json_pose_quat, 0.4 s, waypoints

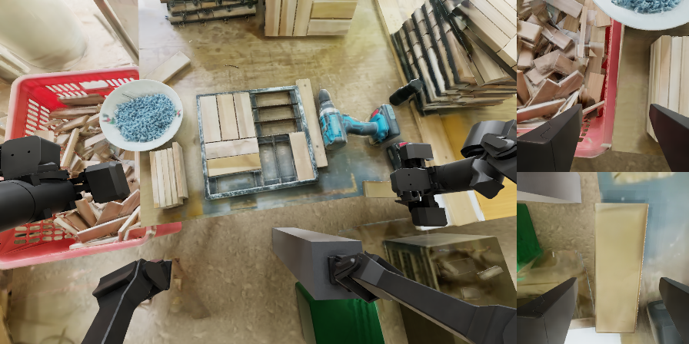R 205 -380 61, 0 1 -100, 100 -2 0, 61. L 197 313 146, 32 7 -94, 24 -97 0, 50. Camera 134 19 537, 23 -7 -97, -1 -100 7
{"right": {"position": [0.205, -0.380, 0.061], "rotation": [0.005, -0.713, -0.701, -0.002], "gripper": 0.061}, "left": {"position": [0.197, 0.313, 0.146], "rotation": [0.018, -0.979, -0.120, -0.166], "gripper": 0.050}}

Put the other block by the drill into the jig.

{"right": {"position": [0.209, -0.381, 0.022], "rotation": [0.005, -0.715, -0.699, -0.002], "gripper": 0.056}, "left": {"position": [0.196, 0.313, 0.146], "rotation": [0.019, -0.979, -0.120, -0.166], "gripper": 0.049}}
